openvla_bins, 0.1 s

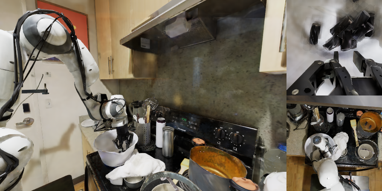R -112 340 707, 11 99 -2, 75 -7 66, 28. Camera 502, -1 -99 -13

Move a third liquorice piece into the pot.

128 131 129 128 128 128 89
